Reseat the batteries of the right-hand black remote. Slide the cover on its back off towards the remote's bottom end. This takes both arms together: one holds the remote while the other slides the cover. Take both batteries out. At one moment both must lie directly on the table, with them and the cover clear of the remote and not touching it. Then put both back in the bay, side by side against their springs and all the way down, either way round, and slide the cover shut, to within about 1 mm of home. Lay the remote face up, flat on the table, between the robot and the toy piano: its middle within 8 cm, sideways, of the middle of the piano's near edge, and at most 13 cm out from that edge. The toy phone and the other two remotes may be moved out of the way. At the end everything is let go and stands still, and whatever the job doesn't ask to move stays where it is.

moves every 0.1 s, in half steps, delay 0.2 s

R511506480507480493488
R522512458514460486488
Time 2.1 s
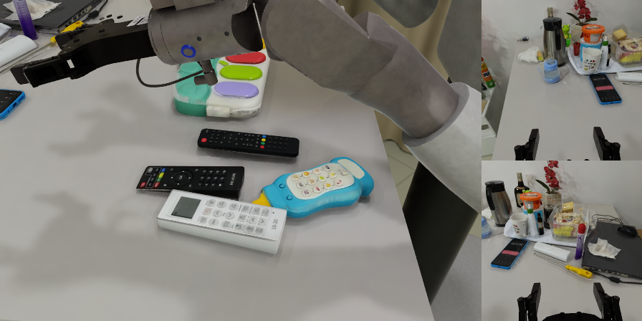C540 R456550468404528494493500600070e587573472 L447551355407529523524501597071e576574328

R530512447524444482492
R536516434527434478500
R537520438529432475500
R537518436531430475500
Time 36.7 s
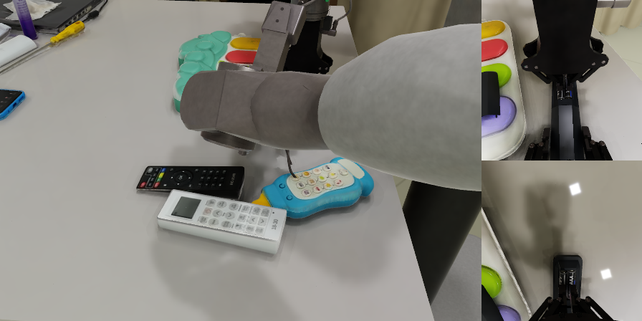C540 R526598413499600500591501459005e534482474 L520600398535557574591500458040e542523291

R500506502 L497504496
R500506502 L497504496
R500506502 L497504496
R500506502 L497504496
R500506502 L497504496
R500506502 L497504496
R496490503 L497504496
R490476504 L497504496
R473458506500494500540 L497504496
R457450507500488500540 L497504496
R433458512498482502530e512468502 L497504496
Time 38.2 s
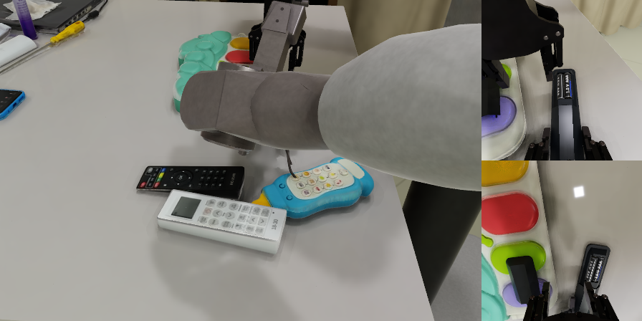C540 R511588417501600500597499478045e537476474 L520600398535557574591500458040e542523291

R446506516502490502500 L497504496
R473504508 L497504496
R490502504e497508505 L497504496
Re499508508 L497504496
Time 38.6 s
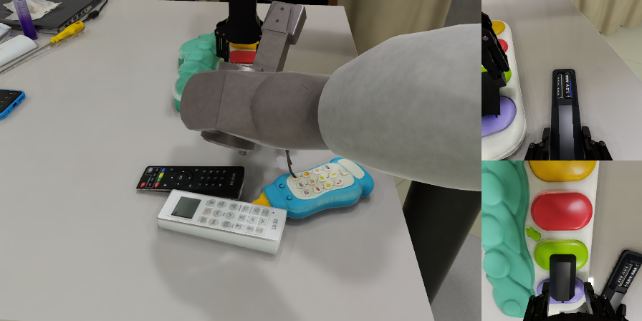C540 R500588420500600500599500486045e536475472 L520600398535557574591500458040e542523291

L497504496
L497504496
L497504496
L497504496
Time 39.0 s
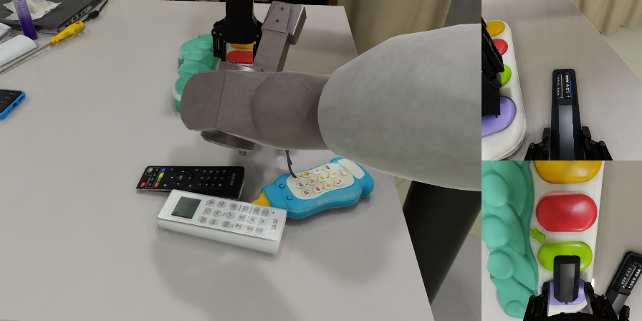C540 R500588419500600501599500486045e536476472 L520600398535557574591500458040e542523291

L497504496
L497504496
L497504496
R500510502 L497504496
R500518502498498500500 L497504496
R500524500 L497504496
R500524502e492530511 L497504496
R500518502e494528511 L497504496
R502512498 L497504496
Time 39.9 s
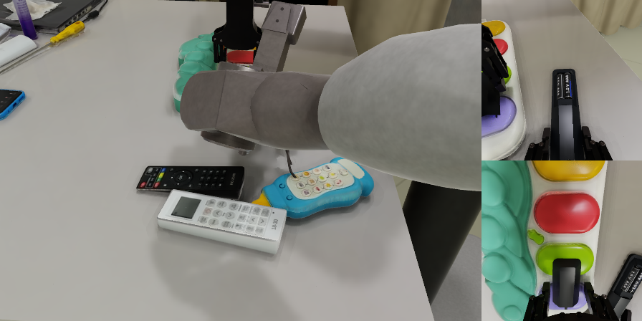C540 R500592420499600500599501487045e535479473 L520600398535557574591500458040e542523291

R500506498500500500495 L497504496
R500502500500500500495 L497504496
R500500500500500500492 L497504496
R500500498500500500492 L497504496
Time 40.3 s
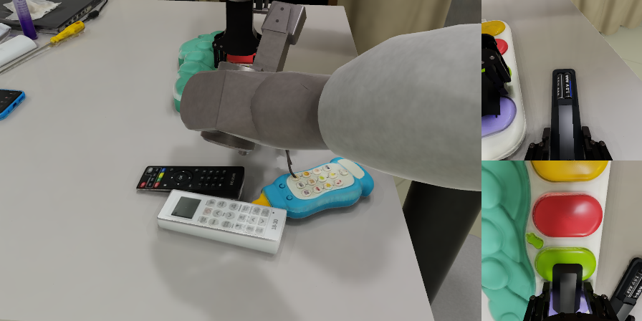C540 R500594420500600500599500487042e535482474 L520600398535557574591500458040e542523291

R500500498500500500492 L497504496
R500500500500500500492 L497504496
R500500500500500500495 L497504496
R500500500500500500495 L497504496
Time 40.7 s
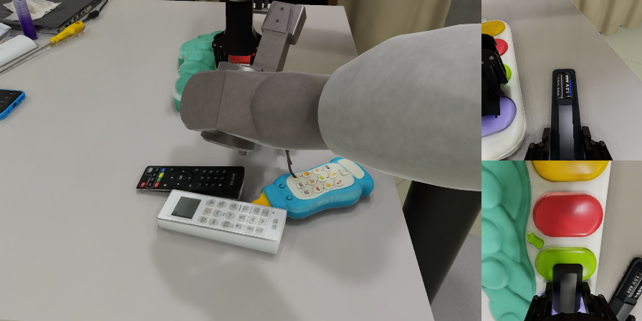C540 R500594420500600500599500487037e535482474 L520600398535557574591500458040e542523291

R500500500500500500506 L497504496
L497504496
L497504496
L497504496
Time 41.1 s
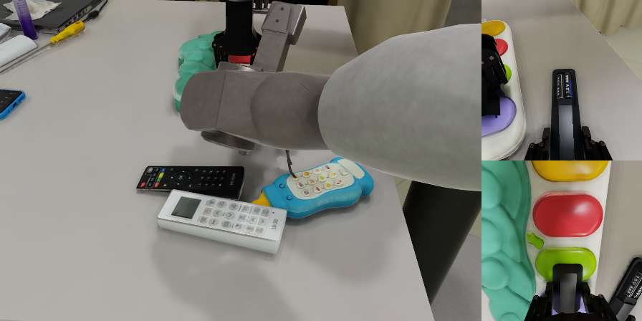C540 R500594420500600500599500487037e535482474 L520600398535557574591500458040e542523291

L497504496
L497504496
L497504496
L497504496
R508492499 L497504496
R514486498500504500500 L497504496
R534486497500512500500 L497504496
R554490494500518500500 L497504496
R577498490498522500500 L497504496
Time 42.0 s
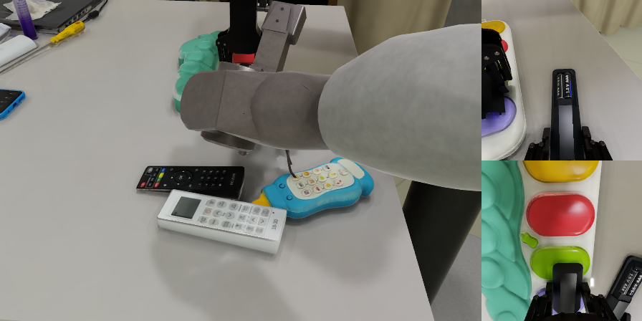C540 R503592420500600500598500482037e535482476 L520600398535557574591500458040e542523291

R589504486498524498500e508506525 L497504496
R591512486497522496500e506484501 L497504496
R574514495502518502500 L497504496
R555518500502512500500 L497504496
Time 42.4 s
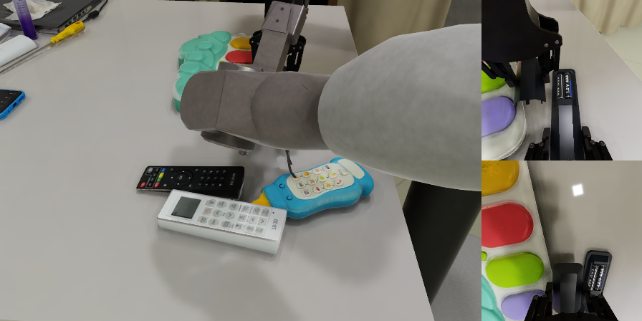C540 R520592417500600499593499464037e536484481 L520600398535557574591500458040e542523291

R538522500 L497504496
R518514501e500488486 L497504496
R510506500e500486488 L497504496
L497504496
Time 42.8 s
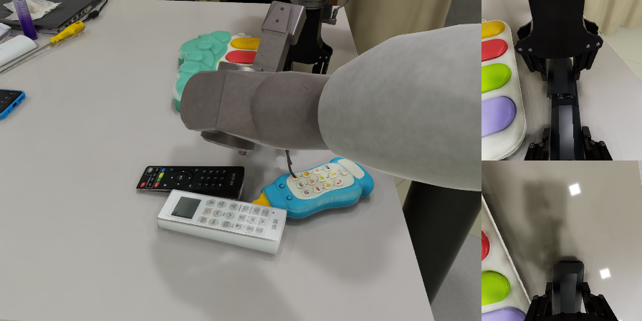C540 R528596416501600499591499459037e536482479 L520600398535557574591500458040e542523291

L497504496
L497504496
L497504496
L497504496
L497504496
R500508500500502502500 L497504496
R500516500 L497504496
R504518501 L497504496
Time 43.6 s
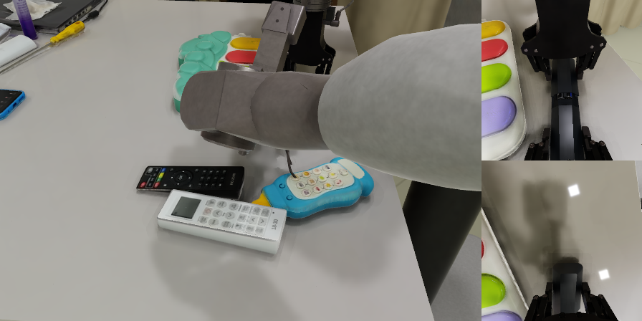C540 R528596416499600499591500459037e536481478 L520600398535557574591500458040e542523291

R502516502 L497504496
R500512500 L497504496
R500508498 L497504496
R497504494 L497504496
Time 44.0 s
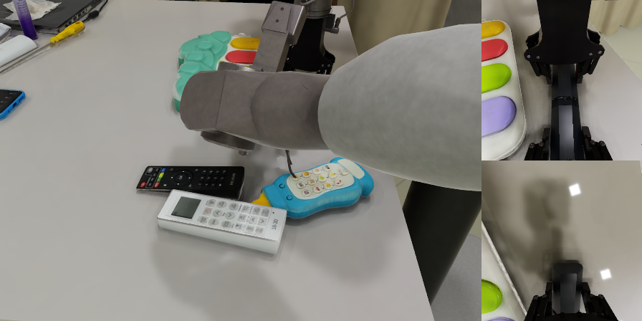C540 R528599416500600500591500459037e535482477 L520600398535557574591500458040e542523291

R494502489 L497504496
R494502487 L497504496
R496502486 L497504496
R496502486 L497504496
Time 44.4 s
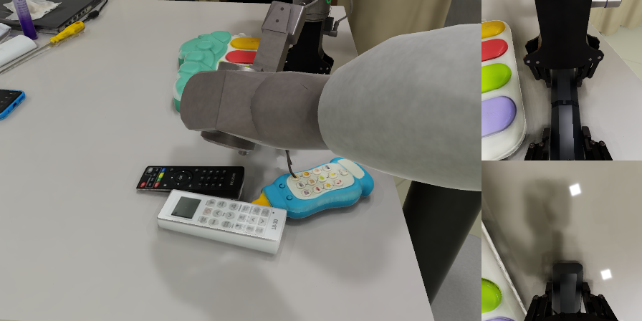C540 R527599415500600500591501459037e535483475 L520600398535557574591500458040e542523291

R496502488 L497504496
R496502490 L497504496
R496502490 L497504496
R496502490 L499504496
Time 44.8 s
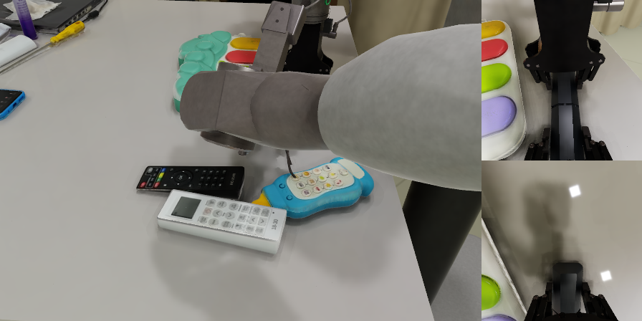C540 R527600414500600501591500459037e534483474 L520600398535557574591500458040e542523291

R496502490 L499504496
R496502490 L497504496
R497502492 L500504498
R497502492 L500504498
R497500492 L500504498
R500500500 L500504498
R505498509 L500504498
R505498507498502500514 L500504498
R503500506500502500507 L500504498
L500504498
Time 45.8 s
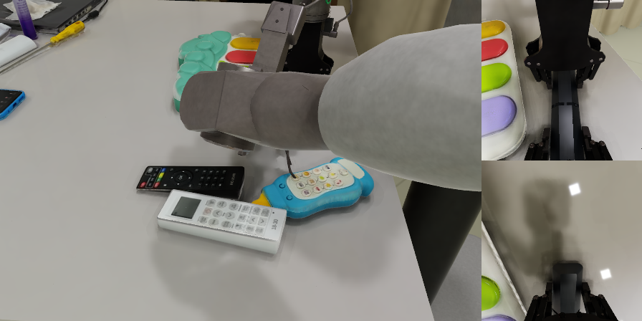C540 R528599415500600500591500458040e535483475 L520600398535557574591500458040e542523291

L500504498
L500504498
L500504498
L500504498
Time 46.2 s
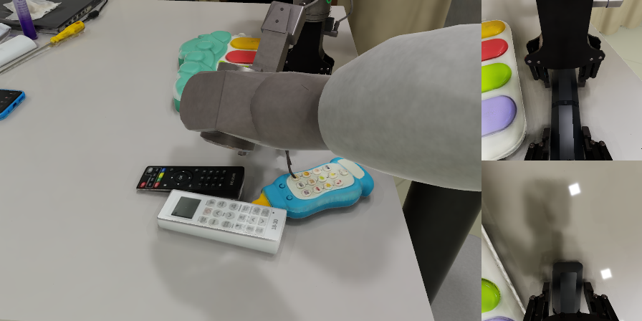C540 R528599415500600500591500458045e535483476 L520600398535557574591500458040e542523291

L500504498
L500504498
R500500500500500500495 L500504498
R500500500500500500495 L500504498
R500500500500500500492 L500504498
R500500500500500500492 L500504498
R500500500500500500492 L500504498
R500500500500500500492 L500504498
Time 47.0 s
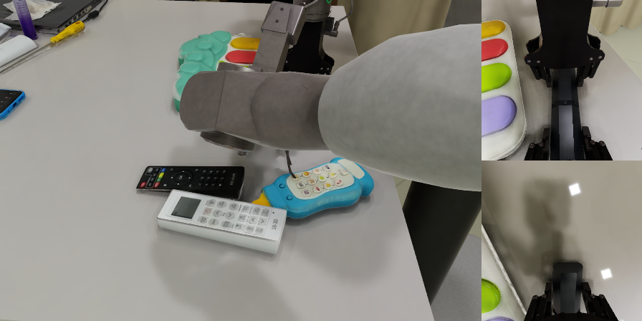C540 R528599415500600500591500458037e535483476 L520600398535557574591500458040e542523291

R500500500500500500495 L500504498
R500500500500500500495 L500504498
R500500500500500500506 L500504498
L500504498
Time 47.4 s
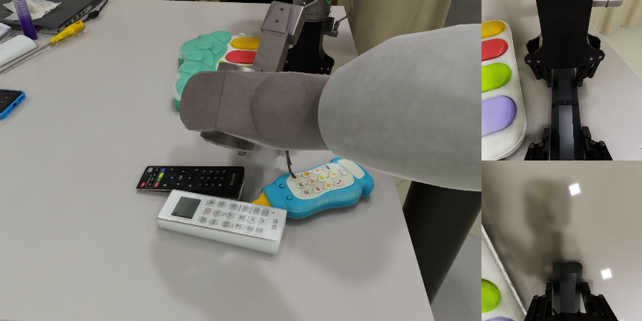C540 R528599415500600500591500458037e535483476 L520600398535557574591500458040e542523291

L500504498
L500504498
L500504498
L500504498
L500504498
L500504498
R497500494 L500504498
R494502489 L500504498
R494502487 L500504498
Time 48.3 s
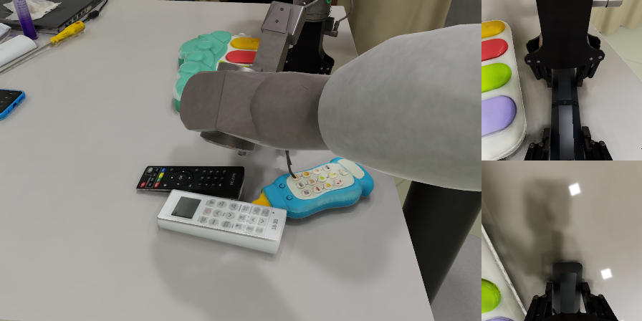C540 R528599415500600500591500458037e535483475 L520600398535557574591500458040e542523291

R494502485 L500504498
R494502487 L500504498
R494502489 L500504498
R494502489 L500504498
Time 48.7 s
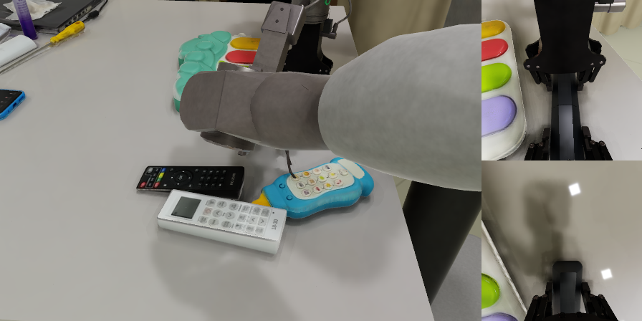C540 R527599414500600501591500458037e534483474 L520600398535557574591500458040e542523291

R494500489 L500504498
R494500489 L500504498
R494502489 L500504498
R494502489 L500504498
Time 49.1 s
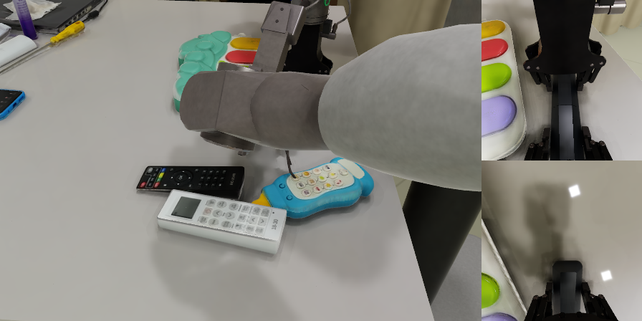C540 R527600414500600501591500458037e534483473 L520600398535557574591500458040e542523291

R494500489 L500504498
R495500491 L500504498
R495500491 L500504498
R497500492498500502514 L500504498
R497500494498500502508 L500504498
R500492498 L500504498
R503484504502500498500 L500504498
R501468506 L500502498
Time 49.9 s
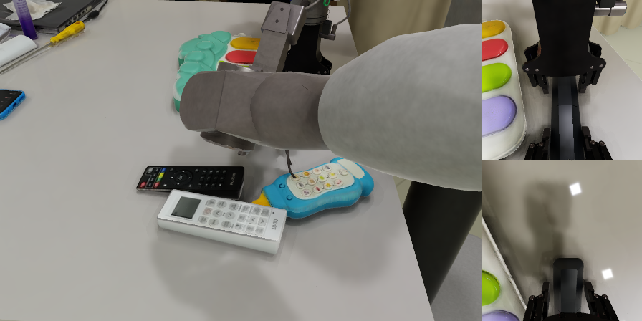C540 R527599413499600500591501458046e534482474 L520600398535557574591500458040e542523291

R501456504498502498500 L500500498
R506446511489502496511 L500484498
R509440519483502493511 L500468498
R511440531476506490507e552474589 L496446503507504509490
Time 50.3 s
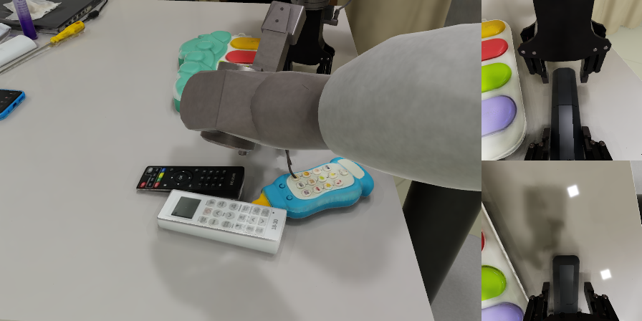C540 R528592415502600498590497457048e538479479 L520600398535558574591499458040e542522291

R513442534472508486500e564482599 L495432509513508516490
R507446535470508486500 L491432507523516533490
R504452526467508485500 L489436508532524548490
R497458509467508483500 L489440506537528553490
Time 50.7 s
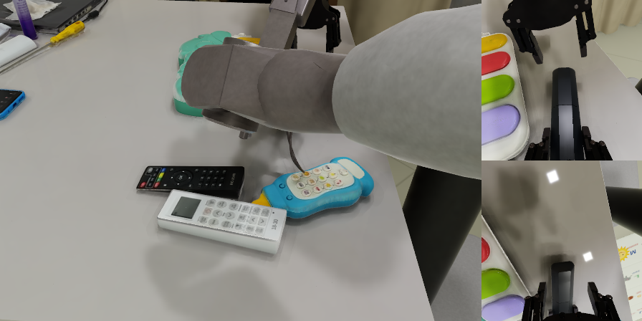C540 R531580421512597479588480457055e548477496 L520590398533556576587513453040e545520288

R485462496465510483500 L489442508539530557490
R478466487465510483500 L489444506539528559490e520516487
R477472483467508483500e509522517 L490446504539528557490e519520491
R477474481467508483500 L490444504541528556490
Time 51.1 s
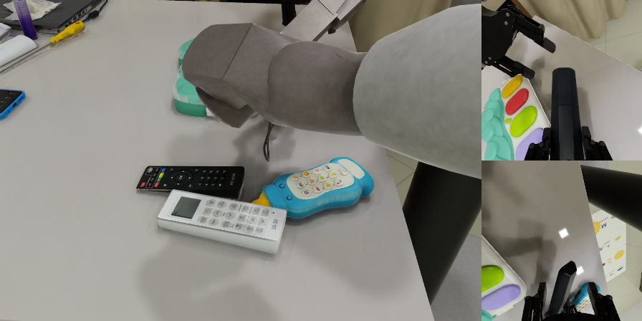C540 R530571420522586454581458460055e556482508 L519580398528549583560558445040e548520285

R477474483467508483500 L490446504539528557490
R477474485469508481500 L490444504539528557490
R477474483469508481500 L491442505541530556490
R477474481467508483500e493540505 L491442505541530554490
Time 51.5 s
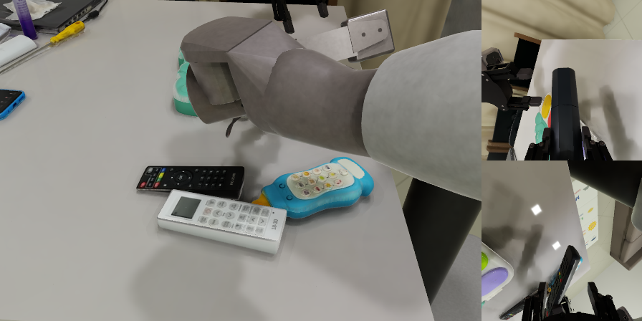C540 R526565416530569434573439469055e556487510 L518571398529538588516589457040e551525285

R477474481467508483500e490542504 L489440506541530556490
R479476481467508483500 L489438506543530558490
R479476481469506483500 L492434503546534564490
R485482484476504486500 L494438501544534562490e466484517
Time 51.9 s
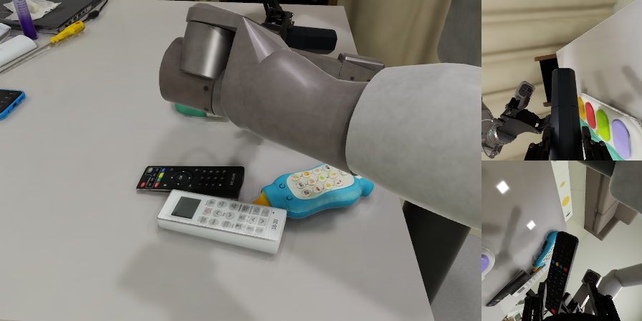C540 R521559412533547418563425482055e555493510 L516563399534528590476595479040e550533288

R486486488480504489500 L498442498539534557490e462468514
R493494493489502494500 L502464498521522533490
R498500498 L498486500505504509490
L498494502
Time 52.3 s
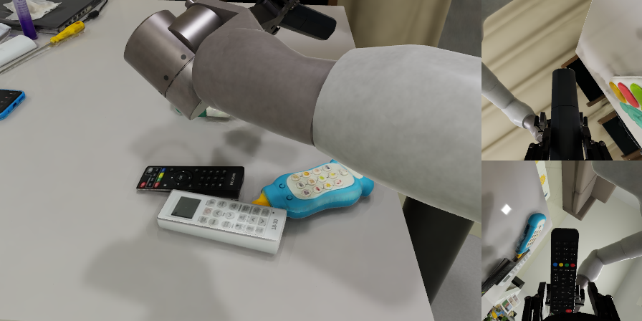C540 R519556409533532411556418492055e553498510 L515555399543520588444583508040e547533291

L500494500
L500492500
L500492500
L498494500
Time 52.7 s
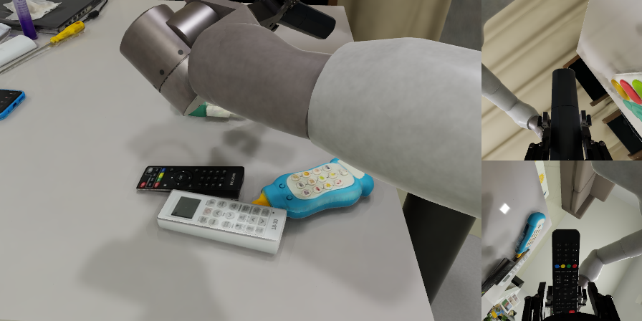C540 R519555409534532411556418492055e553498509 L515555399542520588444582508040e546532291

hold
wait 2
R504504487
R506508475
R513510466
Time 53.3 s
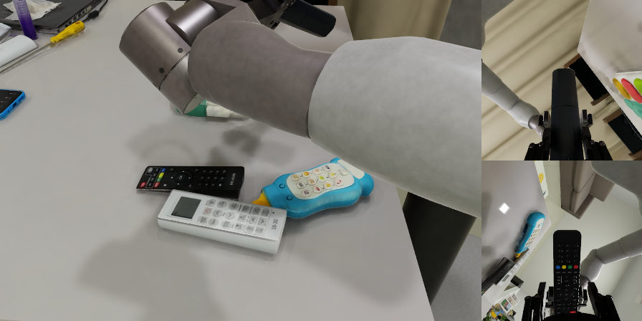C540 R519556409533532411556418492055e552498509 L515554399542520588444582508040e546532291

R515510463502500500500
R514508470
R512506476
R506504487
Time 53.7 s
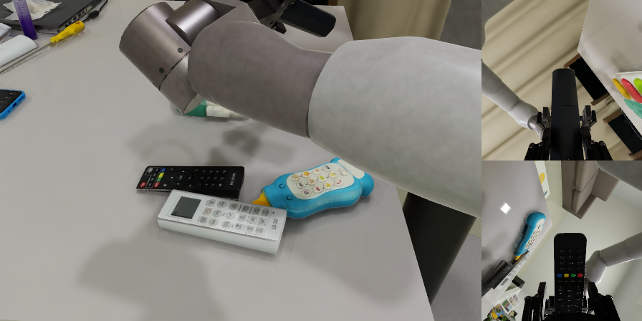C540 R521557402533533411556418491055e550499508 L515554399542520588444582508040e546532291

R503502493
R502500498500500500460
R500500498500500500460
R500500500500500500460
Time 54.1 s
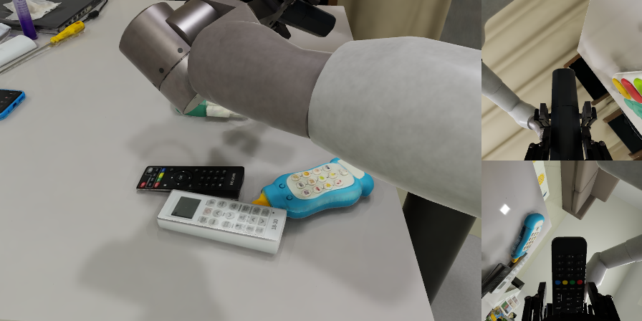C540 R521558400534533412556418491044e550500507 L515554399542520589444582508040e546532291

R500500500500500500461
R500500500500500500461
R500500500500500500461
hold
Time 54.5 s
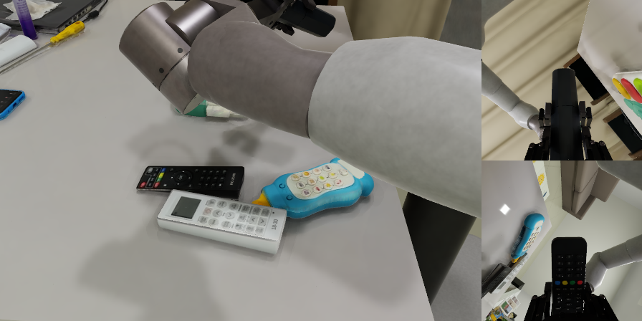C540 R521558400534532412556418491040e550500507 L515554399542520589444582508040e546532291

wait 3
L500500500500500500519
L500500498500500500519
L498500486500500500517
R500502502502498502490 L496502474
R506510511511496508490 L491504457e505470481
R507518521520492513490 L491504445e507464477
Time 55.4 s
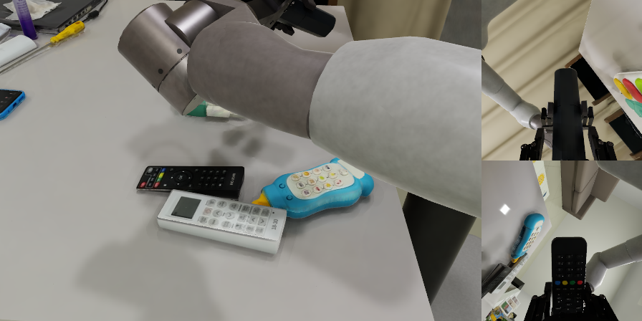C540 R522558400534533412557418491040e550498507 L515553397542519589444582509058e547530290

R513528534534488523490 L492506447
R517538542545484531490 L491506455
R520536548548482533490 L496506474
R520538550548482533490 L496506490
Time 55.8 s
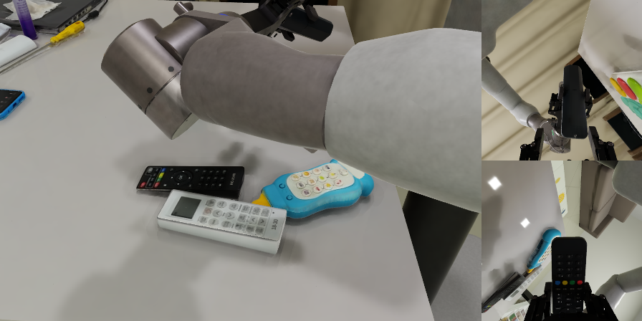C540 R524565407533558425569431478040e551493507 L514553387543519588444582509058e548526287

R521538547548482533490 L500504498
R521538547550480533490 L500504498e494486499
R522538549550480533490 L502504500e494484499
R522540549550480533490 L500508498
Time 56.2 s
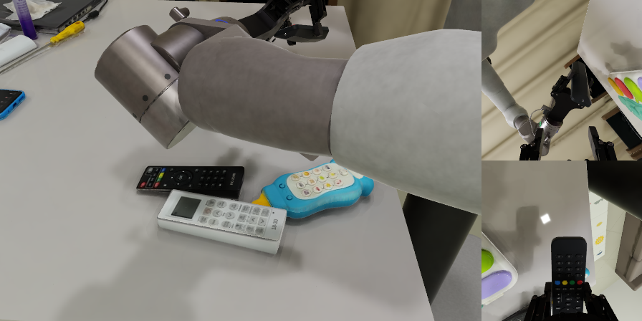C540 R528574417523586455586460468040e552484505 L513553386542519589444582509058e549525286

R523548545545482529490
R522554539538484524490
R521566531527488516490e469494456
R520576525520490509490e465506457
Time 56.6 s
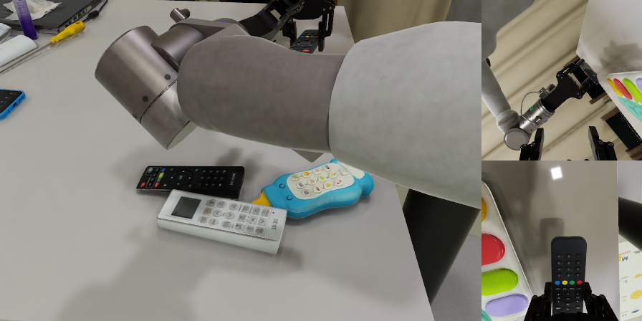C540 R530584427505599488595492470040e548479499 L513554386542520588444582508058e548524286

R514568522515494506490
R514556512509496503490
R509538507 Le494486499
R505524503 Le494484499
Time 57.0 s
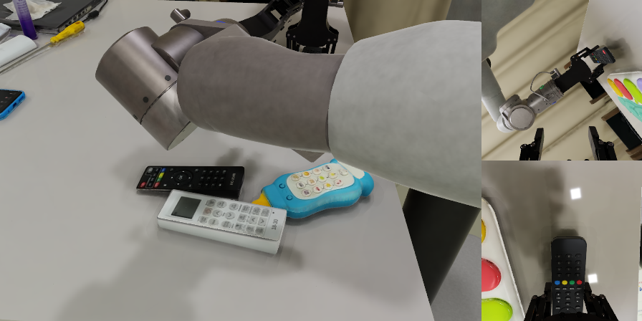C540 R532597431499600498597501474040e543481493 L513554386542520588444582508058e548523286

R498510502
R500504502
hold
hold
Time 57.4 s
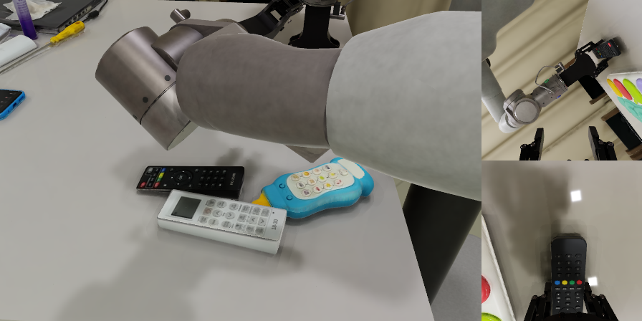C540 R533600431499600498597500474040e542483492 L513554386542520588444582508058e548522286

hold
R500500500500500500514
R500500500500500500511
R500474500500500500509
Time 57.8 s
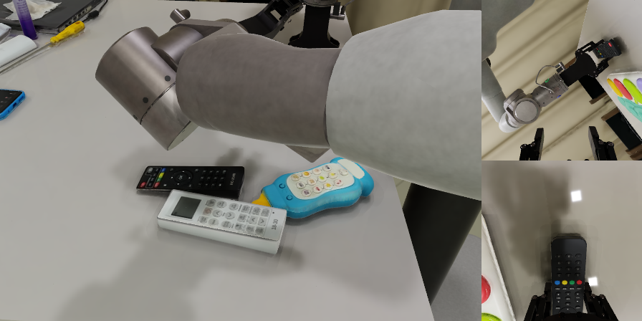C540 R533600431499600499597500474040e542483492 L513554386542520588444582508058e548522286

R500448500
R495420497
R493406497
R491414497
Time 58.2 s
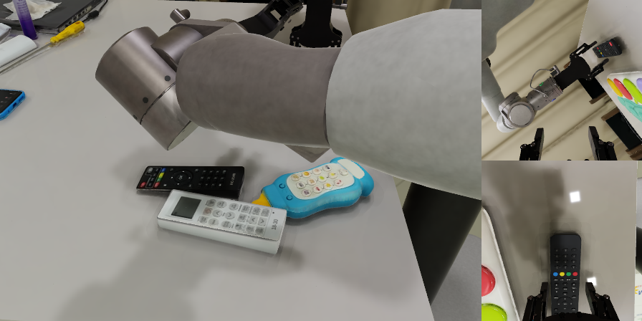C540 R534592431501600499597499474049e545478494 L513554386542520588444582508058e548522286

R492426499e538432494
R496458499e524450488
R492484503
hold
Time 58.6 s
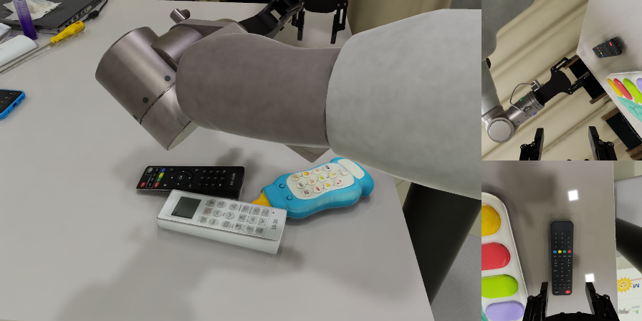C540 R533578431499600498597500474049e551469495 L513554386542520589444582508058e548522286

hold
hold
hold
hold
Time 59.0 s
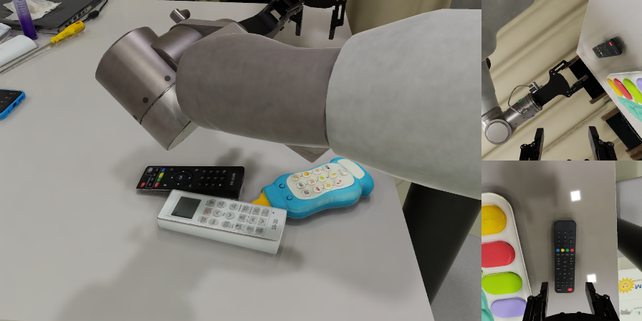C540 R533578431499600499597500474049e552467494 L513554386542520589444582508058e548522286

hold
hold
hold
hold
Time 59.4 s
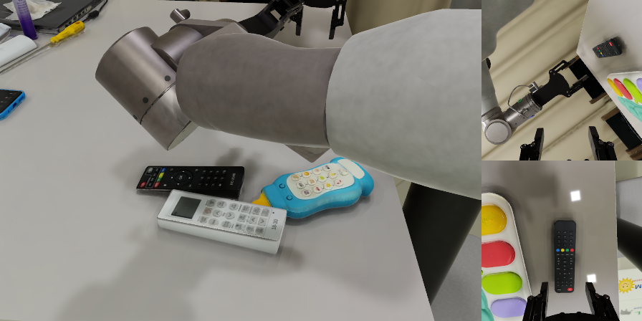C540 R533578431499600499597500474049e552467494 L513554386542520589444582508058e548522286

hold
hold
hold
hold
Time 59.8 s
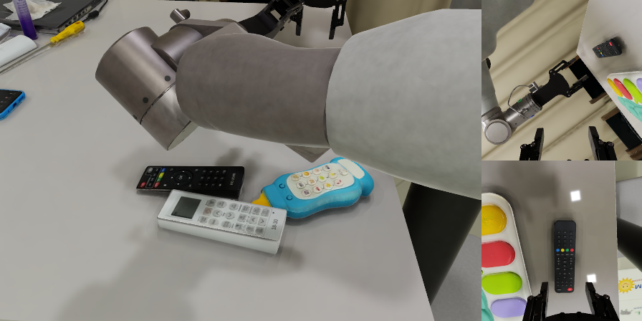C540 R533578431499600499597500474049e552467494 L513554386542520589444582508058e548522286

done
